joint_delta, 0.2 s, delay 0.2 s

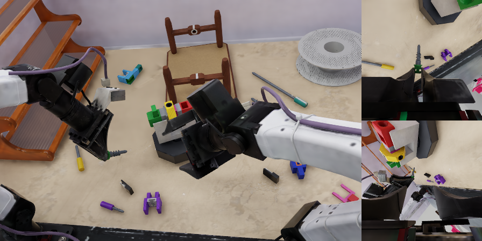R joints 50 60 36 -20 0 100, 174 -40 140, 45 54 -71, -58 -42 -69, 77. L joints -25 76 51 -48 16 1, 194 161 90, 10 -37 -92, -49 -83 27, 18. Camera -250 -196 701, 65 21 -73, 14 -98 -16

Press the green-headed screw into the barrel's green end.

R500500500500500500499 L596602570447745700486
